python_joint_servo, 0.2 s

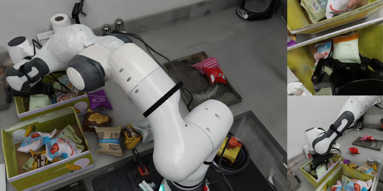R joints 24 63 8 -69 -8 130 51, 644 374 94, -3 2 -100, 30 95 1, 88. Camera -301 267 1103, 59 -25 -76, -40 -92 -1
arm.servo_j([0.421, 1.099, 0.134, -1.206, -0.145, 2.275, 0.890])
arm.gripper.move(0.088)

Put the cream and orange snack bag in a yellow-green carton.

arm.servo_j([0.441, 1.103, 0.111, -1.194, -0.157, 2.289, 0.931])
arm.gripper.move(0.087)
